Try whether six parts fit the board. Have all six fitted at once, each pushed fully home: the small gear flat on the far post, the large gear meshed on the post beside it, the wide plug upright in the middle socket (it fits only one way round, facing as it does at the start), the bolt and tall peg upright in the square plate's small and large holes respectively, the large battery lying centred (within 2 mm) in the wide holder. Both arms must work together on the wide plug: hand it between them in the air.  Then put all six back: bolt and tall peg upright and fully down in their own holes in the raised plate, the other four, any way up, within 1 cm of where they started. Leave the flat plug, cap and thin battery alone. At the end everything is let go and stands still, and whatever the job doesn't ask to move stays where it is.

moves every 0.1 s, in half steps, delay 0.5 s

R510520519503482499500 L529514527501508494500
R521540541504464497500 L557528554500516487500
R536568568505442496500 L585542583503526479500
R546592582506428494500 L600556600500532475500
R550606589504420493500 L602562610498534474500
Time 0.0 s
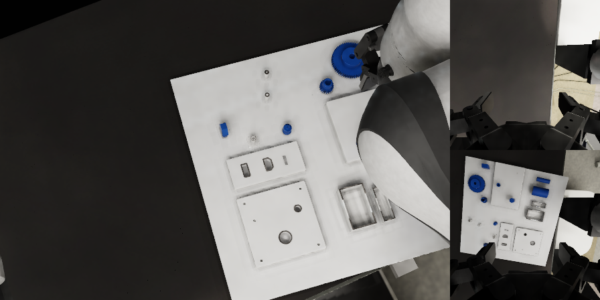C572 R547677314501600500545499411085e598593208 L435680262501600497541497409085e483592157

R549610590504416493500 L602564615496534473500
R547608589504414493500 L601564616497534471500
R546606591505412491500 L601562616499534472500
R546606591505412491500 L600562618499534472500
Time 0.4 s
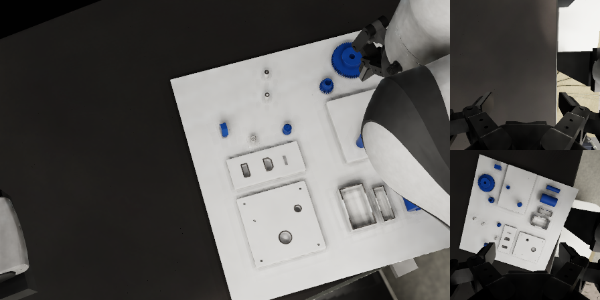C572 R550681321501600504561502421085e597592212 L443682268507600499534497406085e480591160

R545604593507412492500 L600564618499536472500
R543604592507412492500 L601564619499536472500
R542604591506412489500 L603566620499536472500
R530610578522430489500 L602568622501534473500
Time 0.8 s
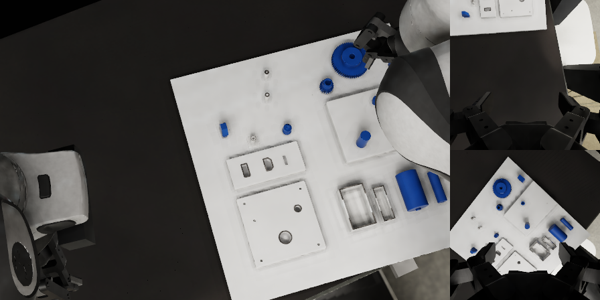C572 R557695334501600509588503452085e595587226 L459690283520598498517495402085e473586175

R518616567539446492500 L604568623501534473500
R508614541547464494500 L604568623501534473500
R502612513549474495500 L604568623499534472500
R502580496532484495500 L599564615499534472500
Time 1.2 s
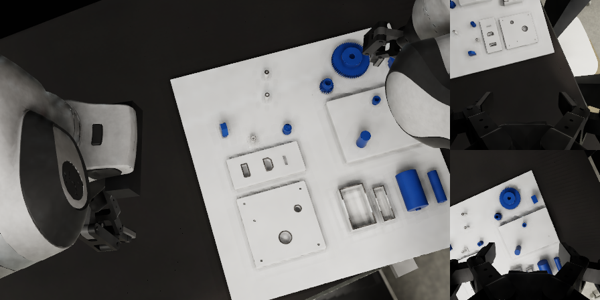C572 R565711348498599514600502500085e589586245 L477698299534594494497494400085e469586197

R503552490515490497500 L593560605499532472500
R506524494505496498500 L564542576498522478500
R504504500 L536526547497514485500
L516512525498508492500
